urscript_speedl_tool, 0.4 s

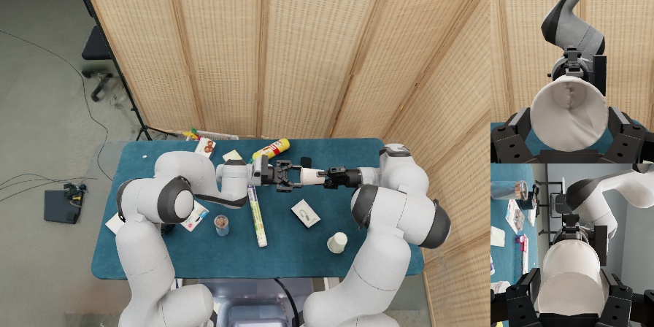R 283 1000 586, -100 1 1, -1 -100 1, 55. L 209 999 596, 100 -1 -5, -5 0 -100, 71. Camera 1249, -1 83 55, 100 1 0

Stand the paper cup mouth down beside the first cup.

speedl(in_tool([0.001, 0.001, 0.033, 0.00, 0.01, 0.01]), a=5) # right
rq_move(93) # right
speedl(in_tool([0.000, 0.000, 0.000, 0.00, 0.00, 0.00]), a=5) # left
rq_move(42) # left
